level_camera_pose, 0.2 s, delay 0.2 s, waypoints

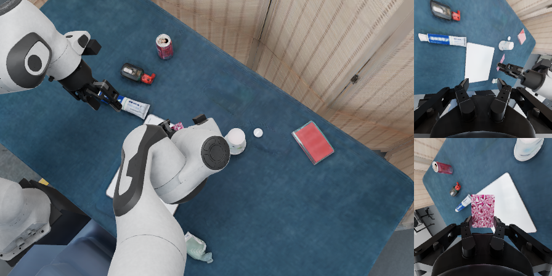R -113 1080 282, -39 87 30, 45 46 -77, 52. L -258 978 351, 40 86 -31, 85 -48 -23, 70. Camera 1266, 0 96 26, 100 0 0
R472770321461587530545546423052 L435745338540586469585452477070

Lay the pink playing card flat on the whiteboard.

R471779321484598511552518417042 L424742338517598487594480471070
